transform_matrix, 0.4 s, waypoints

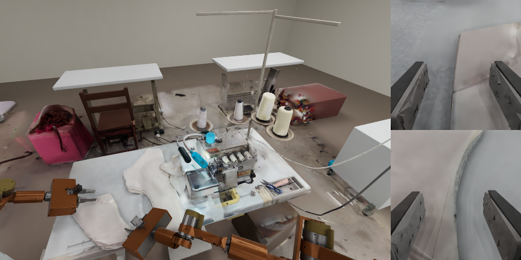R 480 243 32, 44 74 -50, 86 -51 1, 35. L 615 455 31, 40 -74 -54, -88 -48 0, 36. Base. Camera 113 0 743, 81 0 -58, 0 -100 0
right matrix: 0.248 0.862 0.441 0.480 0.436 -0.506 0.744 0.243 0.865 0.008 -0.502 0.032; gripper: 0.035
left matrix: 0.259 -0.878 0.403 0.615 -0.469 -0.479 -0.742 0.455 0.845 0.003 -0.535 0.031; gripper: 0.036
base: 0.000 0.000 0.000

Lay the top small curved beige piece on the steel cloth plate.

right matrix: 0.245 0.866 0.436 0.480 0.438 -0.500 0.747 0.243 0.865 0.008 -0.502 0.024; gripper: 0.034
left matrix: 0.264 -0.875 0.407 0.615 -0.471 -0.485 -0.737 0.455 0.842 0.003 -0.540 0.023; gripper: 0.035
